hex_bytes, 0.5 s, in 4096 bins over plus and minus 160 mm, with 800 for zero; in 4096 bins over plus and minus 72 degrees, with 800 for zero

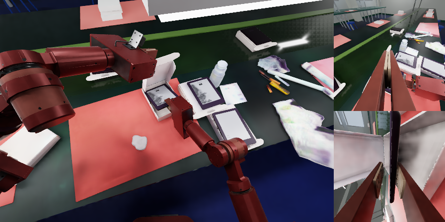R 20 497 321, -45 35 82, 17 94 -31, 18. L -34 276 347, 59 44 67, 75 -1 -66, 0. Base. Head 0 60. Camera 560, 2 87 50, 100 -3 0

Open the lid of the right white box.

7FD7FB8018047FE7FFC8A800800800800800800FFF800800800800800
